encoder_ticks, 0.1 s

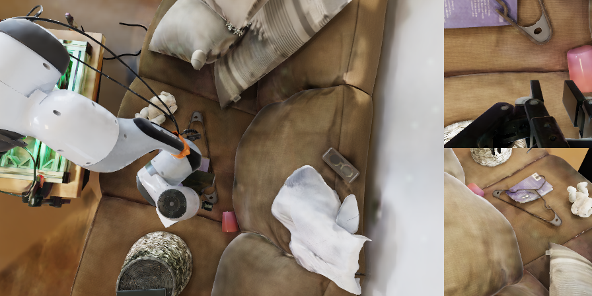R joints -19 41 -6 -117 21 163 55, 527 -267 386, 10 -1 -100, 98 -15 10, 24. Camera 612 -225 1406, -2 15 -99, 100 10 0
1833,2520,1978,714,2289,3905,2670,24

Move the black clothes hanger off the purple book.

1859,2570,1980,751,2257,3910,2650,24
